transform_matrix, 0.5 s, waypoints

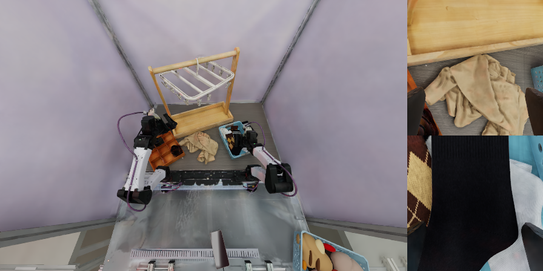R 259 -273 52, 68 10 -73, 3 -99 -11, 86. L 272 245 298, 86 -18 -49, 9 -88 48, 88. Camera -188 4 950, 50 2 -86, -1 -100 -3
right matrix: 0.736 0.034 0.676 0.259 -0.048 -0.994 0.102 -0.273 0.675 -0.107 -0.730 0.052; gripper: 0.086
left matrix: 0.509 0.091 0.856 0.272 0.451 -0.875 -0.175 0.245 0.733 0.475 -0.487 0.298; gripper: 0.088

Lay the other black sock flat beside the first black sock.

right matrix: 0.602 0.044 0.797 0.295 -0.074 -0.991 0.111 -0.269 0.795 -0.126 -0.594 0.068; gripper: 0.087
left matrix: 0.509 0.090 0.856 0.272 0.450 -0.876 -0.176 0.245 0.734 0.474 -0.486 0.298
